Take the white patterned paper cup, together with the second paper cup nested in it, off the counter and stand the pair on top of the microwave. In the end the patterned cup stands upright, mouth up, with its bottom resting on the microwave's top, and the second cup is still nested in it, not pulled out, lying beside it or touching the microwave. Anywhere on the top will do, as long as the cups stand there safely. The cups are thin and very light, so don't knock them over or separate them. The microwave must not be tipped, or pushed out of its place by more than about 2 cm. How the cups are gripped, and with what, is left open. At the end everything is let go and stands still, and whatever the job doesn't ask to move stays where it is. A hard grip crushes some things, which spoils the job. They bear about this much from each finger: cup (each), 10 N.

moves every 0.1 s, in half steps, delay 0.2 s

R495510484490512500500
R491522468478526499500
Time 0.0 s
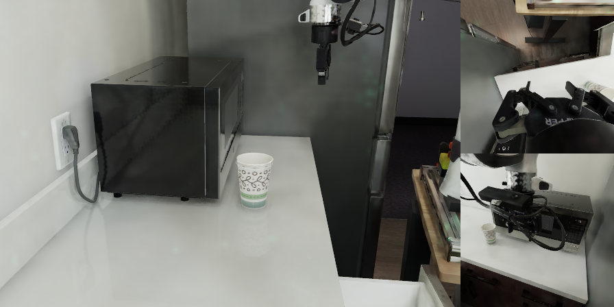C519 R568556565504600499470500405088e654446498

R487532453470536497500
R486536452466540495500
R483534452465542494500
R480530453465544494500
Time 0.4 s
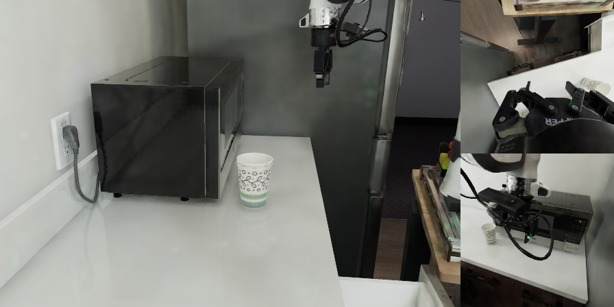C519 R567559559503599489460491409088e652446499

R477528453464544495500
R476528452464544495500
R476528452464544495500
R476528452462544494500
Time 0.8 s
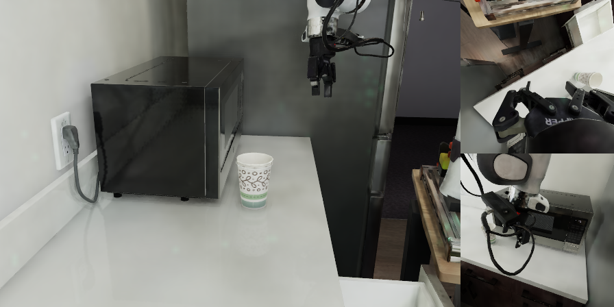C519 R565565552500596471442477422088e647446502

R476528452463544493500
R476528452463544493500
R476528452465544494500
R477528450464544495500
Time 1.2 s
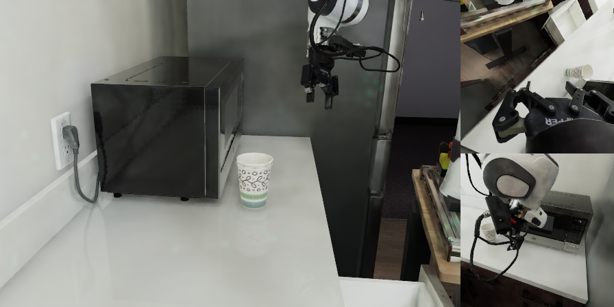C519 R562570544493589455427465442088e641447505

R479530447462544494500
R479530447462544494500
R479530447462544494500
R478528449462544494500
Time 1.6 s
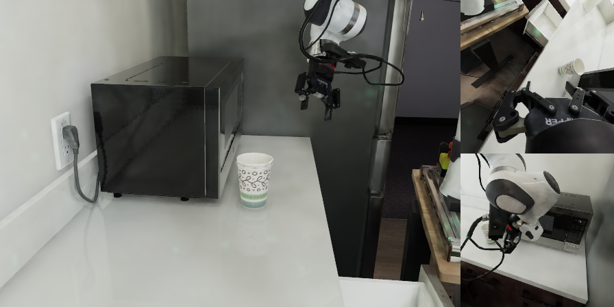C519 R558575537483580442416457466088e636448508

R478528449462544494500
R477528450462544494500
R477528450462544494500
R474526451462544494500
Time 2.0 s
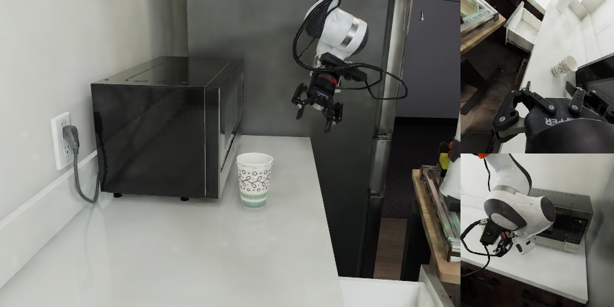C519 R554580529470569434411455493088e631449510

R474526451462544494500
R473526450462544494500
R471528451462542494500
R470528450461542496500
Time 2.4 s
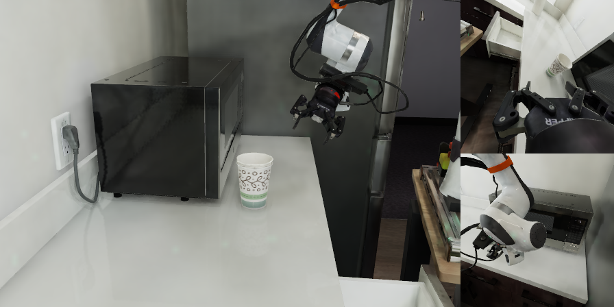C519 R550585522456557430412457521088e626451512

R467528451462542497500
R466528452462542497500
R466528452462542497500
R465528454464540498500
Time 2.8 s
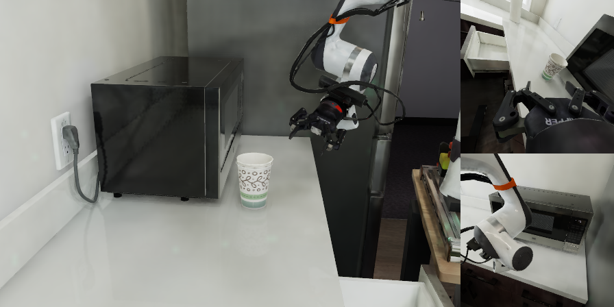C519 R546589515441544432419465547088e619454515

R463528455464540498500
R461528459464540498500
R463526463467538498500
R465524469470534497500
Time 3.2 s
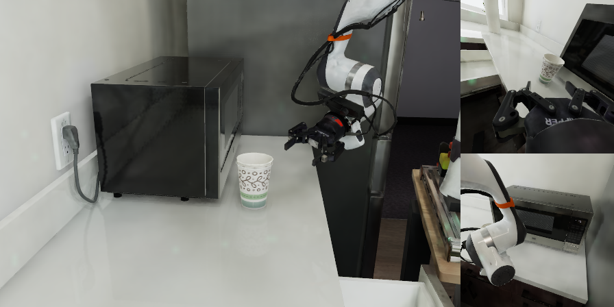C519 R540593508428533439431477569088e612458516

R469518475474530498500
R479510484481520498500
R481506488484518498500
R482500491484516498500
